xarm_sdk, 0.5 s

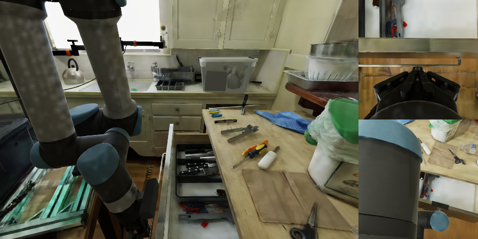R 183 -300 -113, 26 -7 -96, -26 -97 0, 1. Camera 212 -550 383, 23 85 -46, 97 -25 1
arm.set_servo_cartesian([182.7, -299.6, -113.1, 179.9, -15.4, -15.0])
arm.set_gripper_position(14)

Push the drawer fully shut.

arm.set_servo_cartesian([301.3, -331.8, -116.4, 179.8, -29.6, -15.0])
arm.set_gripper_position(1)
